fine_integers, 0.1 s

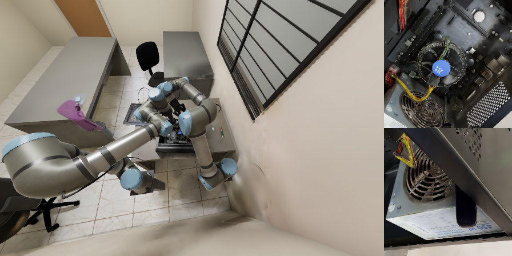R 484 -61 247, -52 -57 -63, 78 -62 -9, 44. L 394 48 335, 11 -18 -98, 85 53 0, 12. Camera -110 5 1075, 48 -12 -87, -13 -99 6
48415,-6070,24750,23085,11784,-11584,4371,39404,4783,33537,14289,25814,-1527,1208

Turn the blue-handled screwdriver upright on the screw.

done
